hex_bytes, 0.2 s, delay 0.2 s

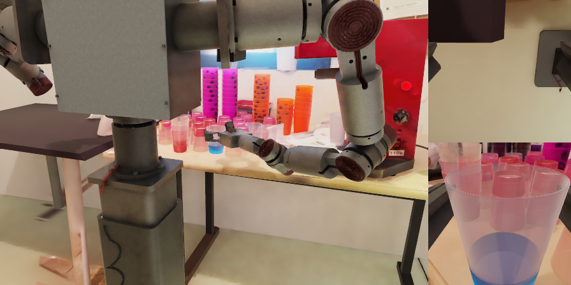R 2 334 1184, -42 10 90, 91 0 42, 71. L -503 272 1239, -2 100 -3, 94 1 -34, 82. Camera 456, 0 30 95, 100 1 0

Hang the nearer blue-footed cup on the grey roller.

93099579670D8B289237880080080080080080001C
